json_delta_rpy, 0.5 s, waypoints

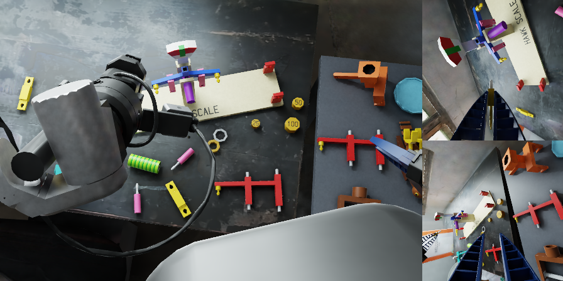R 254 -312 168, 75 35 -57, -34 -53 -78, 24. L 448 68 198, 58 -16 -80, -68 43 -59, 9. Camera 126 7 869, 28 -7 -96, -23 -97 0

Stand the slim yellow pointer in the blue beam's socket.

{"right": {"position": {"x": 0.0, "y": 0.1, "z": 0.0}, "rotation": {"roll": 0.1, "pitch": -0.1, "yaw": 0.0}}, "left": {"position": {"x": 11.8, "y": -67.4, "z": 10.0}, "rotation": {"roll": 25.3, "pitch": 0.2, "yaw": -24.9}, "grip": 0.00}}
